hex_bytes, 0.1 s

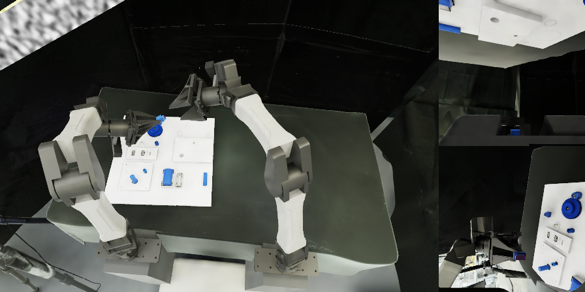R -112 649 505, -92 37 13, 38 92 8, 67. L -188 691 506, 87 41 26, -32 7 95, 10. Camera 899, 2 86 51, 100 -3 0

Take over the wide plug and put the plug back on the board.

8008008008008008001117FB7FD808800800800FFF
